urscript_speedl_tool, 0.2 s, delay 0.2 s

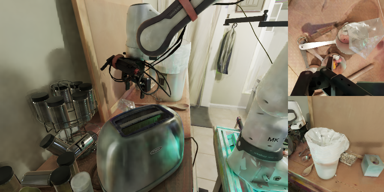R -48 272 594, -10 99 13, -75 -16 64, 87. Camera 407, -1 43 90, 100 2 0

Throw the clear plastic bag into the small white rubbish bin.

speedl(in_tool([0.000, 0.027, -0.001, 0.21, 0.01, 0.02]), a=5)
rq_move(1)
